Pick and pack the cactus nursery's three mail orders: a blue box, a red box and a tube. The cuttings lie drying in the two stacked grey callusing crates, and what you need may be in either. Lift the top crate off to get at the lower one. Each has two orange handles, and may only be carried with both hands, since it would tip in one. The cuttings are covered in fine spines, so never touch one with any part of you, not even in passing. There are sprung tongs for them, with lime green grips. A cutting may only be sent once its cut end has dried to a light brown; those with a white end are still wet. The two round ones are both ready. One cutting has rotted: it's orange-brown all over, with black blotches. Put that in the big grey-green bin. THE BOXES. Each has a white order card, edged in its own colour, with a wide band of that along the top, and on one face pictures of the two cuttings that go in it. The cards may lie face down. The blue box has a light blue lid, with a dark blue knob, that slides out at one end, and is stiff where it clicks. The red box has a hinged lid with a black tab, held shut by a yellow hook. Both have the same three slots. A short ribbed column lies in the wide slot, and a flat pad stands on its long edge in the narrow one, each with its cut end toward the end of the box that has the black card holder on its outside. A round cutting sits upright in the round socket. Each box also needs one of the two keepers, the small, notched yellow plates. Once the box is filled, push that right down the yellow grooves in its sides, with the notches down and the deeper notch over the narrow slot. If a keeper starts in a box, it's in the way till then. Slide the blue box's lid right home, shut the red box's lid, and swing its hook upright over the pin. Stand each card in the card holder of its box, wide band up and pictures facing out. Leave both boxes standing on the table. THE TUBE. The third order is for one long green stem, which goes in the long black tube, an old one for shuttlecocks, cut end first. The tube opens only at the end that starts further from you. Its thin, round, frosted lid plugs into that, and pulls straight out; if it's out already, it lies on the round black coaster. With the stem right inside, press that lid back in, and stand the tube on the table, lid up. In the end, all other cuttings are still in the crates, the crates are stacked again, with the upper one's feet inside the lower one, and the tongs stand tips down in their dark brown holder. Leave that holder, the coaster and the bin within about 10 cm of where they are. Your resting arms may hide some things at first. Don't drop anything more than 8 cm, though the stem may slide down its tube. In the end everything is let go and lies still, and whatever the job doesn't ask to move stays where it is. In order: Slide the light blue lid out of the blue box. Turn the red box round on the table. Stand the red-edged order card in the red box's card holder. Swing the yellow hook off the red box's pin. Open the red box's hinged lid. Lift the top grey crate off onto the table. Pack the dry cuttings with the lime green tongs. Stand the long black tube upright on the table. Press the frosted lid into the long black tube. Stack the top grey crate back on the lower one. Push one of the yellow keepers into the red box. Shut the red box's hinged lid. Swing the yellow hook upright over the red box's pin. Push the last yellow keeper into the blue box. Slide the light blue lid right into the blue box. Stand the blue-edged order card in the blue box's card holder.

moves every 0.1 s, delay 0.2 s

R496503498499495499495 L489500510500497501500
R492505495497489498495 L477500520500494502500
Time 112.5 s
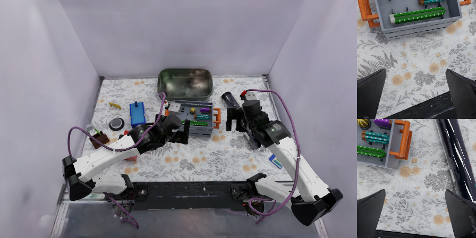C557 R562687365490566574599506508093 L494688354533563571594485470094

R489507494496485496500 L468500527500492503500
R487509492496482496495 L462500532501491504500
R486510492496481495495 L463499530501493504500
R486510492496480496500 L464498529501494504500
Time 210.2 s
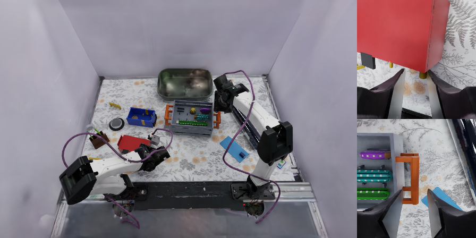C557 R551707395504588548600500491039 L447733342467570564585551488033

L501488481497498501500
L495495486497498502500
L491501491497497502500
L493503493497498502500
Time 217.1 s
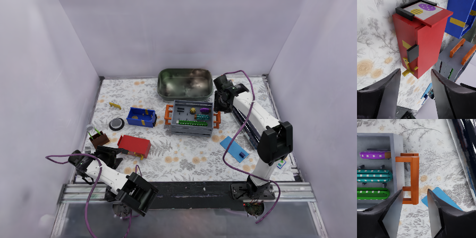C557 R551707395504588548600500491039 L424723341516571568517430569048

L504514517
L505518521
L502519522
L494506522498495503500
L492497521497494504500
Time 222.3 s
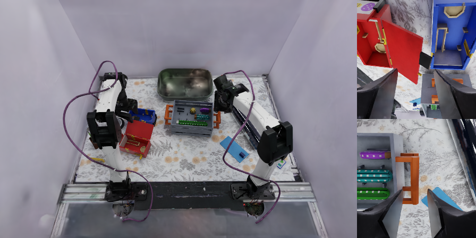C557 R551707395504588548600500491039 L436712388496599490527511596057

L524480510511528503491
L522480510511528504495
L520481511512528504492
L520482510511528504495
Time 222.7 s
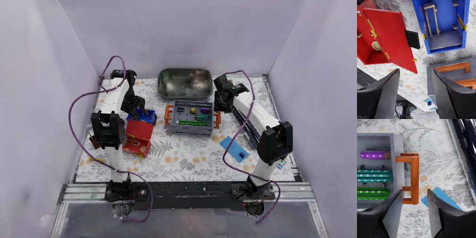C557 R551707395504588548600500491039 L446707391494600500550503587048

L520483510511528504493
L521482512512528505500
L522486513513528505494
L522489514513528505500
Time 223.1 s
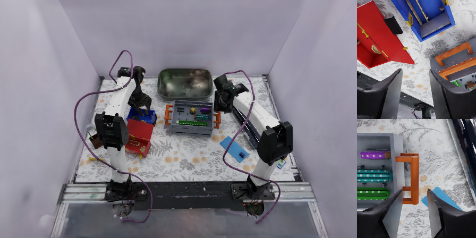C557 R551707395504588548600500491039 L453703392493599510570498571040

L522493515513528505500
L522495516514528505500
L523499517515528505500
L524502517515528506500
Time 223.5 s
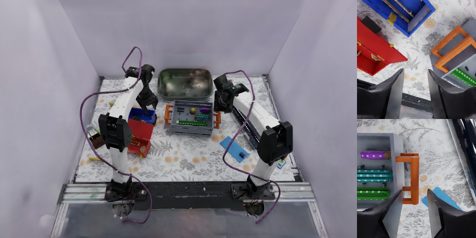C557 R551707395504588548600500491039 L461701394493598520586495551037

L524507516514527506500
L524509517514527507500
L523510518514526506500
L520508517514523506500
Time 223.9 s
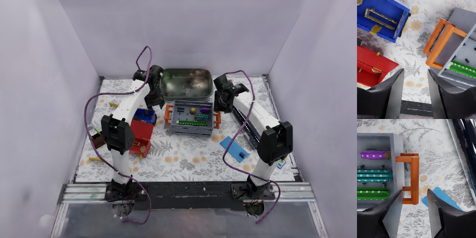C557 R551707395504588548600500491039 L469702396496595531596495527037

L517504517513520505500
L510501515511514503500
L509500514510512503500
L507501512509510503500
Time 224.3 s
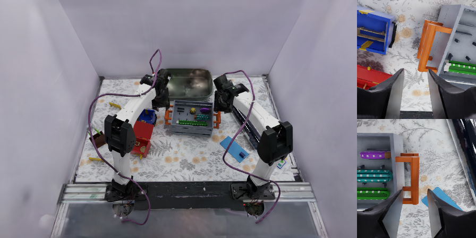C557 R551707395504588548600500491039 L475705399500592539600497507037

L508502510508510503500
L510502509508510503500
L510502509508510502500
L509502510508510502500
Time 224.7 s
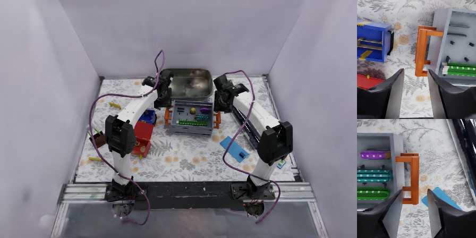C557 R551707395504588548600500491039 L477705400501590543600499499037

L506500509507507502500
L504499509506505501500
L502499507505503501500
L501499506505502500500
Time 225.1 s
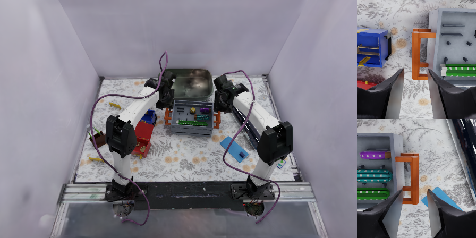C557 R551707395504588548600500491039 L479706401503589546600501492037

L501500506504502500500
L501500505504502500500
L501499505504502500500
L501499504503501500500
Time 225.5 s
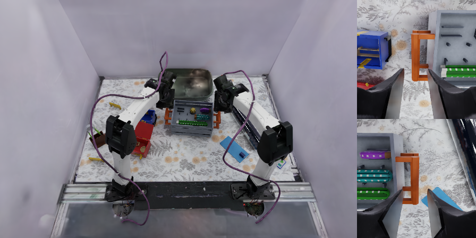C557 R551707395504588548600500491039 L479706401503588547600501491037

L501499502
L501499502
hold
hold
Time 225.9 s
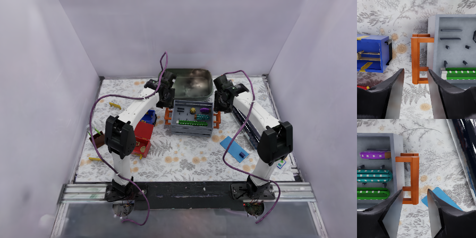C557 R551707395504588548600500491039 L480706402504587550600501490037

hold
R499509501500500500493 L499511499499500500495
R499517501500500500493 L499519499499500500495
R499523502500501500494 L498524500
R499521502 L499520501
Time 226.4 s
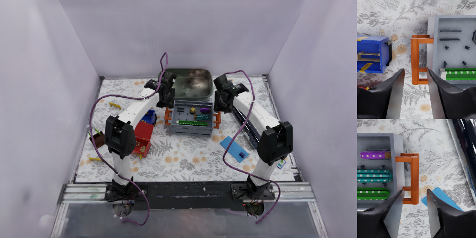C557 R551708395504588548600500491033 L479708402504587549599502490032

R498516504 L501514504
R498514505 L502511504
R499514504 L501510503
R499513503 L500510503
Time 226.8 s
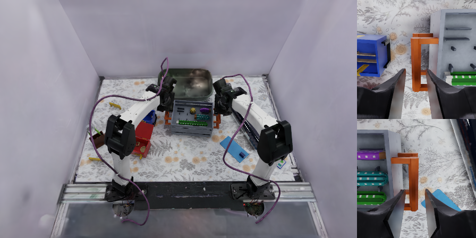C557 R551713395504588547600500491032 L479714402503587548599502490032

R499511503 L500507502
R499511503 L500507502
R500512503 L500508502
R500512502 L500507501
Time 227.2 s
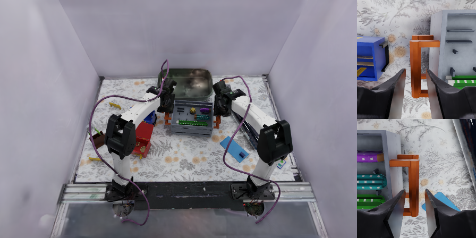C557 R551716395504588548600500491032 L479717402503587549599502490032

R500510501 L500505501
R500508501 L500503501
R500506502 L499502501
R500506502 L499502500
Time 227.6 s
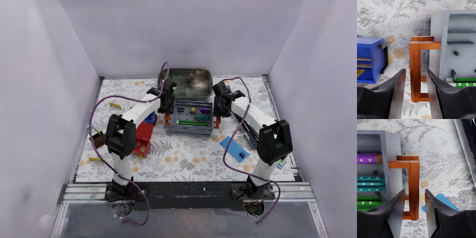C557 R551717395504588548600501491032 L479718402504587549599502490032

R500506501 L499502500
R500505500 L499502499
R501505500
R501503500
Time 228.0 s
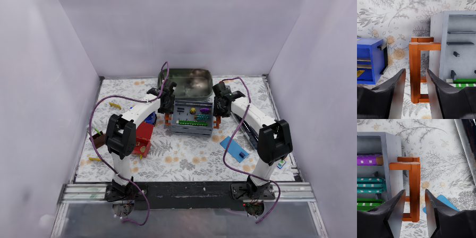C557 R551718396504587549600501490032 L479718402504587549599502490032

hold
hold
hold
hold
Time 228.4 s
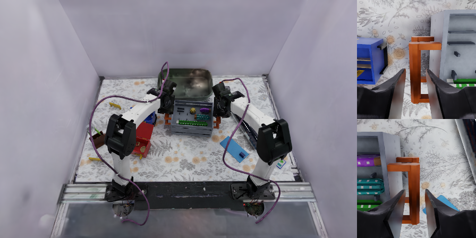C557 R551719396505588548599500490032 L479719402504587549599502490032

R500499500500500499468 L501499500500500500467
R500500500500500500468 L501499500500500500467
R500499500500500500479 L501499500500500500478
R501499500500500500485 L500500500500500500485
R500499500500500500485 L500499500500500500485
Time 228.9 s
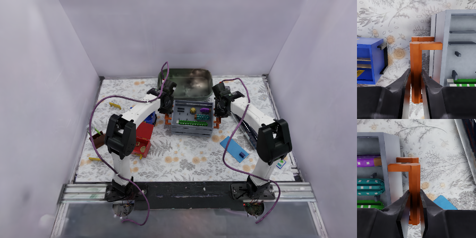C557 R551719396505588548599500490015 L479719402503587549599502490015

R500499500500500500485 L500499500500500500485
R500492500 L500492500
R500485500 L500486500
R500476500 L500476500
R500468500 L500468500
R497470487 L497469487
R494476472 L495475473
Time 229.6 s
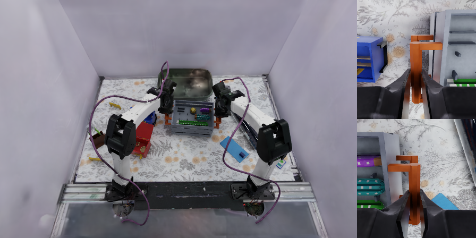C557 R551715395505588547599500490015 L479716402504588548599501490015

R495483471 L493483472
R495486462 L494486463
R497489460 L496490461
R499494462 L498496464
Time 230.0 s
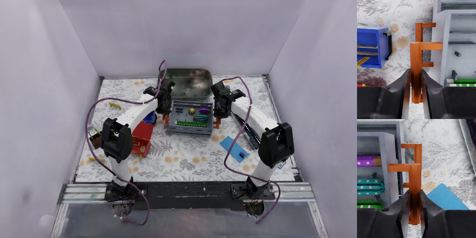C557 R548711389504588547600501490015 L477711395503587548600502490015

R498494460 L497497462
R498492461503501498490 L497496463
R499494465503501498490 L498498466
R499494462503501498490 L498497464
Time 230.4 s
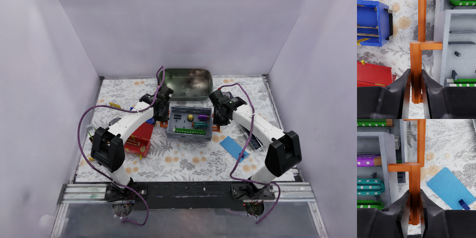C557 R546712376503589546600501491015 L474711382503588548600502491015

R499495461503502499490 L498497463
R500497463502502499490 L498500466
R499497461 L498500463
R498497460 L497500461
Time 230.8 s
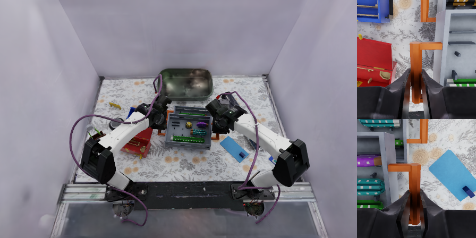C557 R543711364503588547600501491015 L472710370503587549600502490015

R499498463 L498501465
R498503461 L497506463
R498508461 L498511463
R501509470 L500512473
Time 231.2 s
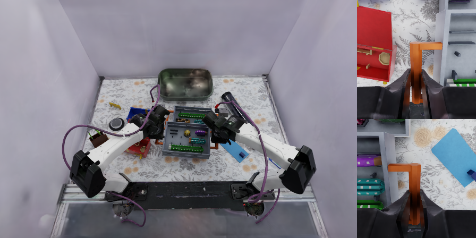C557 R541711353503588548600501491015 L470710359503587550600502491015

R503516482 L502519483
R504523494 L504526496
R505530499 L505534500
R504530501 L504533502
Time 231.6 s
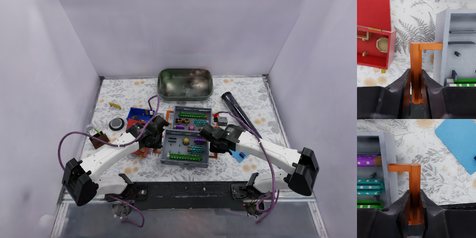C557 R540716345504588547600501491015 L468715351503587549599502490015

R504523502503501499490 L504526503
R503518503503500499490 L503521504
R504515503502501498490 L503518503
R504513504502501498490 L503517503
